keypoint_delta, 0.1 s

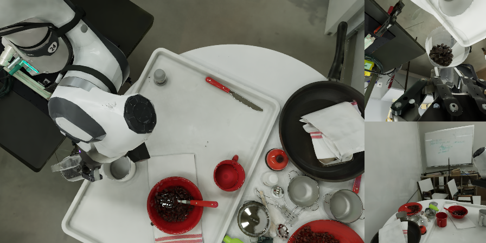R -253 865 63, -56 81 -17, 32 2 -95, 26. Camera 1120, 0 98 18, 100 0 0

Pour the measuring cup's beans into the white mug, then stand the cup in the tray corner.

R513519485499493485479492533
